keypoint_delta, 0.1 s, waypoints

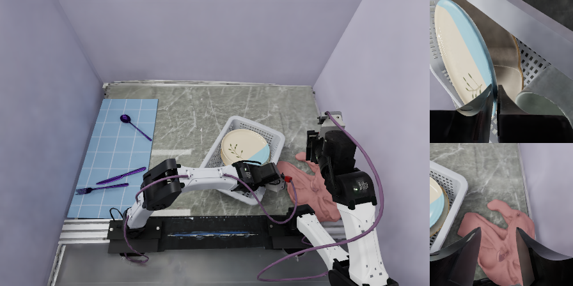R 352 653 377, 21 47 86, 96 -25 -10, 45. L 155 857 389, 32 75 58, -11 64 -76, 6. Camera 970, 2 86 50, 100 -2 0

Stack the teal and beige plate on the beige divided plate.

R500499501496503499505500498 L495509504493501500492509492
